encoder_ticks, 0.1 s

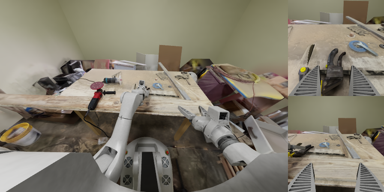R joints -144 5 8 -167 5 -24 7, 219 -254 162, 93 1 -35, 0 -100 -2, 119. L joints 68 -9 21 -119 -4 66 19, 497 28 70, 83 -11 -54, -12 -99 1, 82. Base. Camera -104 27 552, 74 0 -67, 0 -100 0
411,2100,2139,146,2103,1775,2128,119,2818,1945,2282,695,2004,2798,2267,82,0,0,2048

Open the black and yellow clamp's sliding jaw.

411,2100,2139,146,2103,1775,2128,119,2814,1955,2284,695,1989,2797,2281,82,0,0,2048
